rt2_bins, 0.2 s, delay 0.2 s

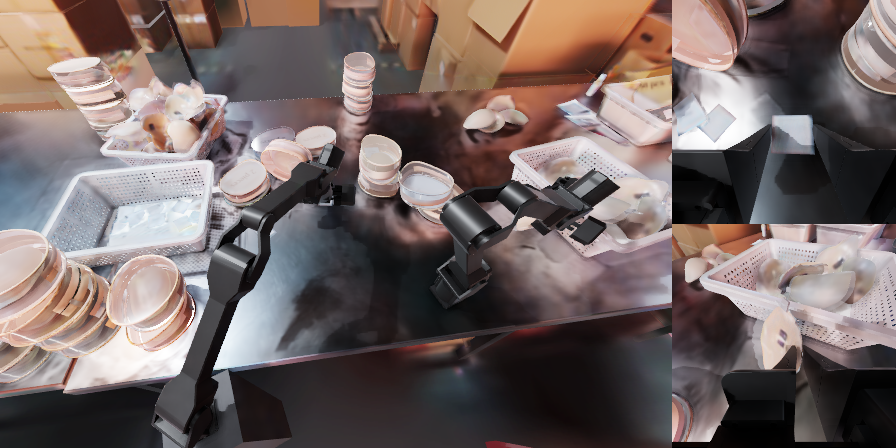R 34 -643 126, 23 -77 -59, -96 -29 0, 5. L 405 -146 52, 49 -27 -83, -50 -87 -1, 44. Camera -135 72 667, 55 -26 -79, -43 -90 0

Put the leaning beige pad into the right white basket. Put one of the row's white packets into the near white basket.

0 128 128 128 127 128 128 255 127 128 128 128 128 128 138
